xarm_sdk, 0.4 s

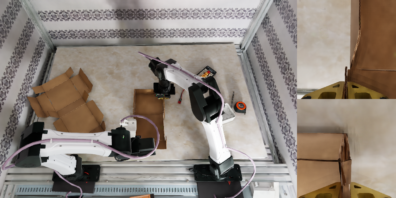R 365 -84 39, 1 0 -100, -1 -100 0, 5. L 100 65 130, 46 0 -89, 1 -100 1, 0. Camera -179 -23 966, 50 1 -87, 0 -100 -2
right.set_servo_cartesian([365.1, -84.0, 39.2, 180.0, -0.9, -0.4])
right.set_gripper_position(46)
left.set_servo_cartesian([100.4, 64.5, 130.4, 179.6, -27.5, 0.9])
left.set_gripper_position(0)

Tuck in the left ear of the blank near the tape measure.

right.set_servo_cartesian([360.2, -84.7, 29.0, 179.7, 0.8, -0.4])
right.set_gripper_position(0)
left.set_servo_cartesian([98.4, 63.8, 133.0, 179.3, -26.5, 0.8])
